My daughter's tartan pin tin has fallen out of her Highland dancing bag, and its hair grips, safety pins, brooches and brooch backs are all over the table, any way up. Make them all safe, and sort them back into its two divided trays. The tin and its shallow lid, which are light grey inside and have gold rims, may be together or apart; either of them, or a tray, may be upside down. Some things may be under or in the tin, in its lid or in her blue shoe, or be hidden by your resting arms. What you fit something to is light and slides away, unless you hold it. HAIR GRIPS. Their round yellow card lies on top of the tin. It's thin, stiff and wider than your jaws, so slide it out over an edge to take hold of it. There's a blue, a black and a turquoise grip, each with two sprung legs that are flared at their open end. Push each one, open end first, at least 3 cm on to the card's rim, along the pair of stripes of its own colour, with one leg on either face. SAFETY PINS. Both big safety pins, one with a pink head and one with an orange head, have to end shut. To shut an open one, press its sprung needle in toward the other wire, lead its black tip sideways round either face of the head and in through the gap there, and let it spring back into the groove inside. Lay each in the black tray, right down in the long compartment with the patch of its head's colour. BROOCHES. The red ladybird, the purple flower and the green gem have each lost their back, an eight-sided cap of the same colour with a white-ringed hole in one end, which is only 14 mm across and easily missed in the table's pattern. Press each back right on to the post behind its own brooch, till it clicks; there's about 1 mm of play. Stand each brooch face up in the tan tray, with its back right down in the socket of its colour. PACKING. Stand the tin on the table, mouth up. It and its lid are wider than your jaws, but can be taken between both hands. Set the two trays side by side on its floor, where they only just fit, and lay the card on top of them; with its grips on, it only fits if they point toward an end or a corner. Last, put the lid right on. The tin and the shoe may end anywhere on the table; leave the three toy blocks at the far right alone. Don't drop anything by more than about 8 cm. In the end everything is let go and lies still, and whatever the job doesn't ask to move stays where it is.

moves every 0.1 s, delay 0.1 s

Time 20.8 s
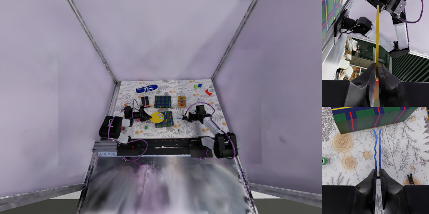C560 R545724350420555525513475596007 L479701343599504509500406534003

R470467524529481515494 L500485501502498497497
R470470521528481515494 L500491502501498498497
R470471519528481515494 L500494502501497499497
R470471517528480515494 L500497503500497500497
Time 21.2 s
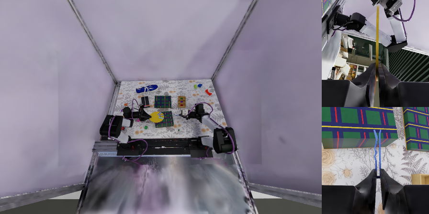C560 R538719357411540523503456590007 L479697342600500508497406534003

R470472515528480514494 L501499503500497500497
R470472513528480514494 L501499503
R470471512528481514493 L501500503
R470469512529481515493 L500500503
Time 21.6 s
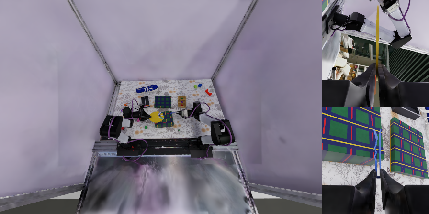C560 R531717361405527515496440580008 L479697342600500508497406533003

R470468512530481515493 L500500503
R469467511530481515493
R468466510530481515493
R467464508530482514493
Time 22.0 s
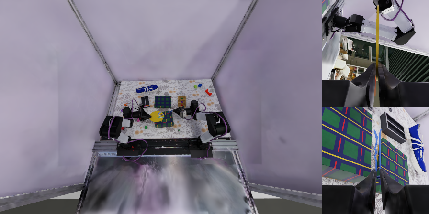C560 R523715364401513504493424565008 L479696343599500510497406533003

R469464505528483513493
R475467502523486511493
R479470500519489510493
R483474498515491508493
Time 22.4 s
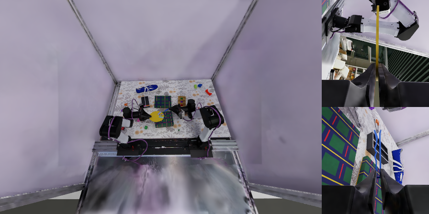C560 R515710366400503492493412546008 L479697343599500510497406534003

R484478497512493506493
R485479497510494505493
R487481498509495505493
R487485499507495504493
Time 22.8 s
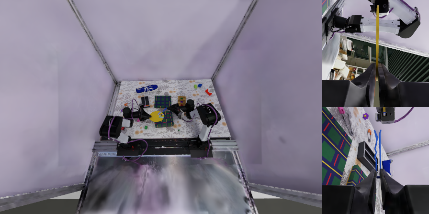C560 R511706366401499485496407535008 L479697343599500510497406534003

R488486499506496504493
R489486499506496503493
R492486500505498503493
R494489500503499502493
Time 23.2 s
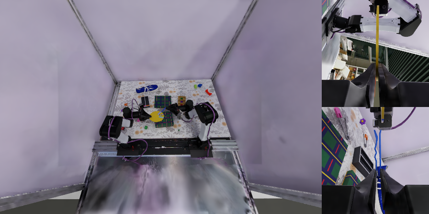C560 R508705365402497482497405531008 L479697343599500510497406534003

R496491501
R496492501
R496493501
R496493501
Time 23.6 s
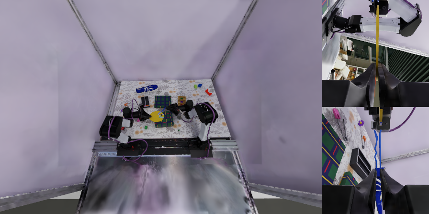C560 R508704365402497481497404529008 L479697343599500510497406534003

R497494501
R498495501
R499497502
R500498502
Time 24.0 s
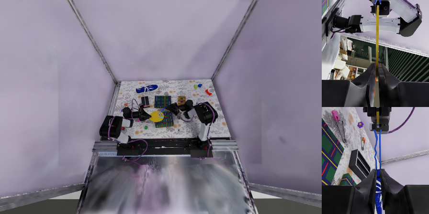C560 R507703365402496480497405530008 L479697343599500510497406534003

R500498502
hold
hold
hold
hold
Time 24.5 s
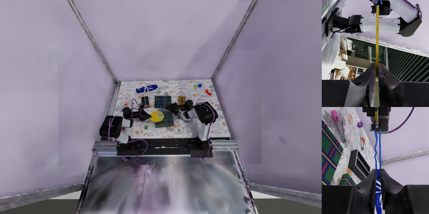C560 R507703365402496480497405530008 L479697343599500510497406534003

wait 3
R498498498501499500493
R496498495501498500493
R496498496
R495497494502498501493
R494496494503498501493
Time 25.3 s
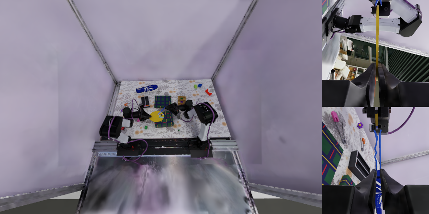C560 R506703364402496479497405530008 L479697343599500510497406534003

R495496495503498501493
R497498496
R499498498
R499498498
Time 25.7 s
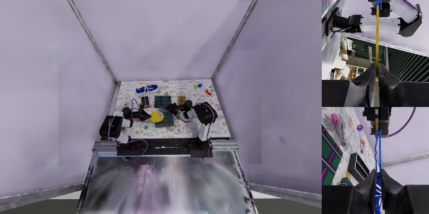C560 R505703363403496478497404529007 L479697343599500510497406533003

R499498498
R499498498
R499498498
R499498498
R499498499
R500498499
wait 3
R499497497500501500494
R497496494
R495495490
R493497487
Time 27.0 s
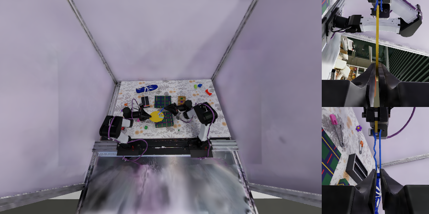C560 R505702363403496478498404527007 L479696343600500510497405532003

R493499486
R495499488 L500502501
R497500492 L500502501
R499500495498503499494 L500502501
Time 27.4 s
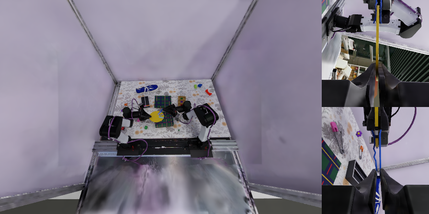C560 R502700359403496476497404527007 L479696343600500509497405532003

R498500494498503499494 L500502501
R497500493498503499494 L500502500
R498500495499503500494
R500501497
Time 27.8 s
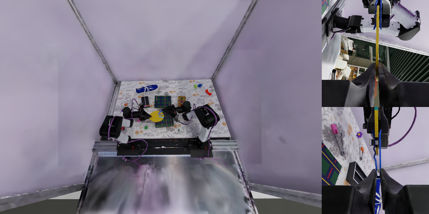C560 R501700357403496477497404527007 L479696343599500510497405532003

R502501499
R503501500
R502500500
R503500500
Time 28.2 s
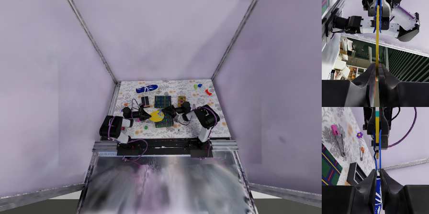C560 R500700356403496477497404528007 L479696343599500511497406533003

R502499500
R502499500
hold
hold
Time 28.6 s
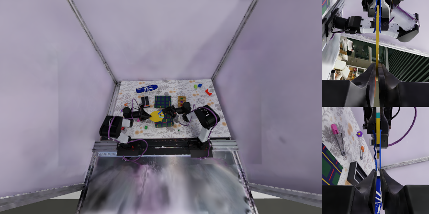C560 R500700356402496479498404528007 L479696343599500511497406533003

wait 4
R500500500500500500518
R500500500500500500518
R505502508500500500532
R510508515498500499517
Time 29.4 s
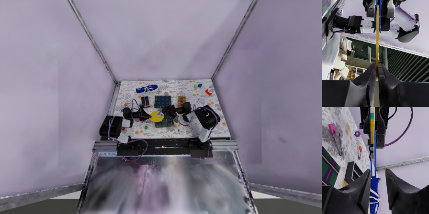C560 R500699356402495479499403526026 L479697343599500511497406534003

R514511521497500498511 L500498502
R515515524496499497500 L500498502
R518519518488502496510 L500498501
R523522510481506494510 L500498501
